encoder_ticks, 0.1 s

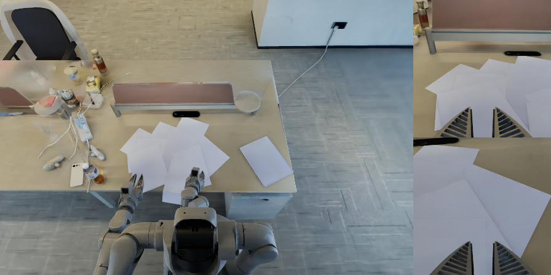R joints -73 18 -42 -127 11 -58 -61, 431 20 71, 71 -12 -70, -17 -99 0, 26. L joints 124 16 -38 -163 -45 30 8, 353 344 191, 88 2 -47, 2 -100 0, 26. Camera -143 -42 1385, 53 1 -85, 1 -100 -1
1217,2252,1573,609,2173,1385,1351,26,3462,2232,1611,193,1539,2391,2134,26

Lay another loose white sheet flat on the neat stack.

1247,2240,1614,669,2182,1428,1388,27,3462,2232,1611,193,1539,2391,2134,27
